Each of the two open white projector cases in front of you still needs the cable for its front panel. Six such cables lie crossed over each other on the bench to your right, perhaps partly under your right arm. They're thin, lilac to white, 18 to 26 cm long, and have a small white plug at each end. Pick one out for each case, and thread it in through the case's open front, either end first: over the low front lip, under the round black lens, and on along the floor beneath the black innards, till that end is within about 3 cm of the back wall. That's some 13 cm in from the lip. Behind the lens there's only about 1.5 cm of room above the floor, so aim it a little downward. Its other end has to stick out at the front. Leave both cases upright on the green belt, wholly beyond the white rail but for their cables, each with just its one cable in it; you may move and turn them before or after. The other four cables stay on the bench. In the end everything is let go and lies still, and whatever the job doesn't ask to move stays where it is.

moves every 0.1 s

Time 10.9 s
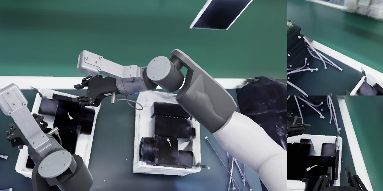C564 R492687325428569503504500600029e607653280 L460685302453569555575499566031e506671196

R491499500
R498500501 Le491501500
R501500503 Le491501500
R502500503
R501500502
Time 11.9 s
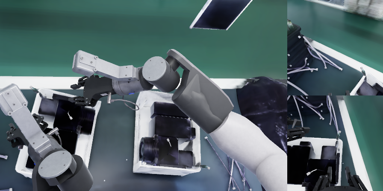C564 R490687325428569503505500600029e605653280 L460685302453569555575499566031e504671196

hold
R498507501
R496515502
R492521500
R491525498
R493519497
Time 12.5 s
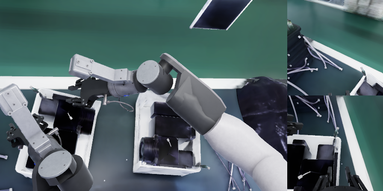C564 R488694326428570504506500600029e602654279 L460685302453569555575499566031e504671196

R495513497
R496505498500500501471
R497503498500500501471
R498501497500500501482
R499501499500500500487e503497503
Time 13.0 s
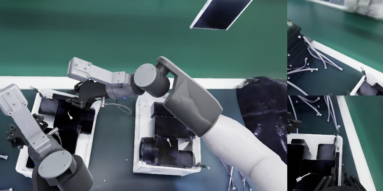C564 R487696326428569504506500600014e602655278 L460685302453569555575499566031e504671196

R499501499500500500487e503496504
R500501499500499500487
hold
hold
hold
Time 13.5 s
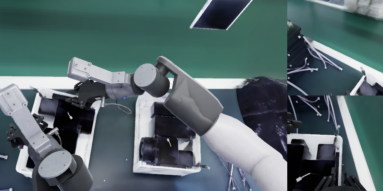C564 R487696326428569504506500600014e602654279 L460685302453569555575499566031e504671196

R502497500500502500490
R504493501500504500490
R509492503500508500490
R513491505500511501490
R515492506500514502490
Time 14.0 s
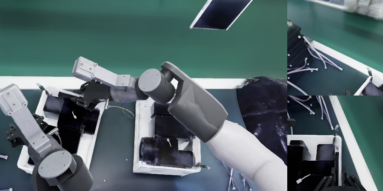C564 R492696327430570514519500598013e605657275 L460685302453569555575499566031e504671196

R515493505500515502490
R514493502500515502490
R514493501500515502490
R514493501500515502490
R512493501501515502490e498514477
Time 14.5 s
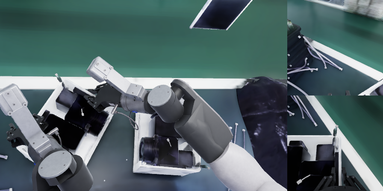C564 R501696329437571532545500589013e607666263 L460685302453569555575499566031e504671196

R512493500501515502490e496513476
R512493499501514502490
R506493500500509502490
R505494500500508502490
R505493501501509501490
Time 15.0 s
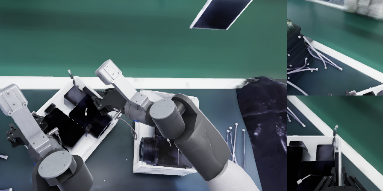C564 R507696329444570544561500579013e604671253 L460685302453569555575499566031e504671196

R506493501501509501490
R503493502501506502490e499502495
R504493502501507502490e500501496
R506493502502508501490
R504493502502506501490
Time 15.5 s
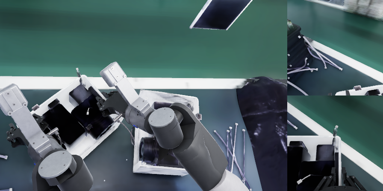C564 R510696328450570551571500571013e602673248 L460685302453569555575499566031e504671196

R502494501501505501490
R502493502501505501490
R501493503501503501490e501499502
R500493503e504499506
R500493504
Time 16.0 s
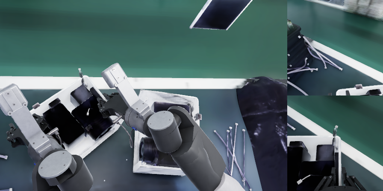C564 R510696328452570552574500568013e601673246 L460685302453569555575499566031e504671196

R500493504
R500493504
R500494504
R500495503
R499497501
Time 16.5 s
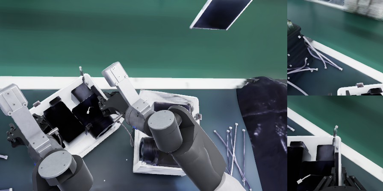C564 R511695329452570553574500567013e601673246 L460685302453569555575499566031e504671195

R499498501
hold
hold
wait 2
R500500500500500500514 L505507495
R500500500500500500508 L510514489
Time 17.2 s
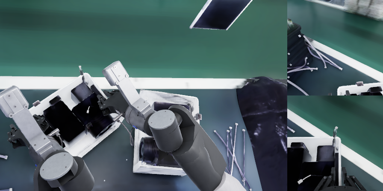C564 R510693329451568554574500567018e602673247 L461686301452569555575499566031e503671193

R500505499500499500505 L518525481499499500500
R500514497 L522532476e481486464
R502516498e513497511 L521529478e479488470
R501514499e513496513 L515520482
R502512499499498497500 L510512488
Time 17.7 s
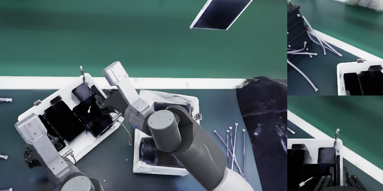C564 R509695330450568554574501568021e605672250 L470697293452569554574499567031e498666180

R502509498 L508509492
R502508498499500498479 L504504496499500500469
R502508497499500499479 L501502499500500500469
R500507495498499499488e509497507 L500501500500500500481e492501501
R501507495498499499488e510496509 L500500500500500500495e492501501
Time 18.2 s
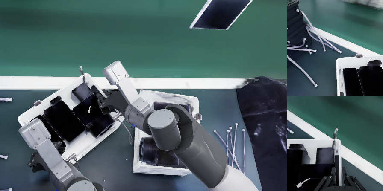C564 R510695331451568554574500567013e607671252 L471699291452569554574499567006e496665178

R501507496499499498487 L500500500500500500495
R500507496 L500501500500500500495
R500507496
R500507496
R500506496
R500506496
R500507496
R500507496
R501507496
R501507496
R500506496
R500506496
R500507496
R500501496 L500495500
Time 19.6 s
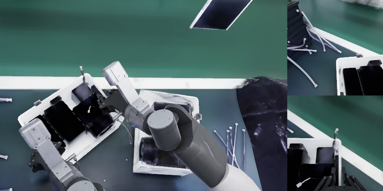C564 R510696331451568554574499568013e607671253 L471699291452569554574499567006e496665179

R500496496 L500489500
R500489496 L500482500
R500482498e504495512 L499477502
R499486499e506495512 L498482504
R499492500 L499489504
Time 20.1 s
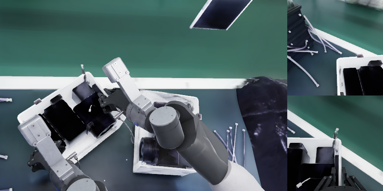C564 R510692330452569553574500567014e607670255 L472694291452570553574500567006e495666180

R498497499 L499493502e502501501
R499497499 L499494502e510500499
R499498498 L499494502e514500499
R499498498 L499494502e514500498
R498499498 L499495501e514499498
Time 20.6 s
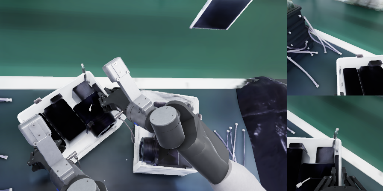C564 R510691330452569554574499567014e607670256 L472693291452570553574500567006e492666181

R498500498 L499496501e514499498
R499500498 L499496501e514499498
R499500498 L499497501e514499498
R499500498 L499497501e514499498
R499500498 L499497501e514499498
R498500498 L499497501e514499498
R498500498 L499497501e514499498
R499500498 L499497501e514499498
R499500498 L499497501e514499498
R498500498 L499497501e514499498
R500499505 L499497510
R501498512499502501490 L499498519501502500495
R504499521499504501490 L499498530501504500495
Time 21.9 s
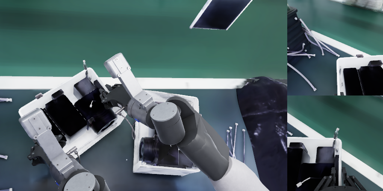C564 R511691333453569554575499566014e607669258 L471693296453570554576500565006e493668185

R504499526500505501490e501491519 L498498536501505500495e510513530
R503498527500505501490e503488523 L498498537501505500495e511512532
R504498528500505500490 L500499537501504499495
R504498529500505500490 L500499539501505500495
R504498529500505500490 L499498540501505500495
